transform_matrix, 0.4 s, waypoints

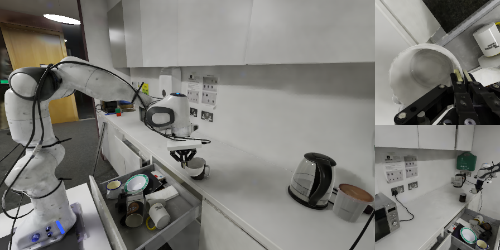R 498 -319 159, 11 -4 -99, -78 62 -11, 6. Camera 74 -788 571, 64 70 -31, 74 -67 4
matrix: -0.619 -0.778 0.107 0.498 -0.785 0.619 -0.041 -0.319 -0.034 -0.109 -0.993 0.159; gripper: 0.006

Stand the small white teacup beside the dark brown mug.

matrix: -0.743 -0.664 0.078 0.578 -0.669 0.742 -0.051 -0.364 -0.024 -0.089 -0.996 0.139; gripper: 0.000
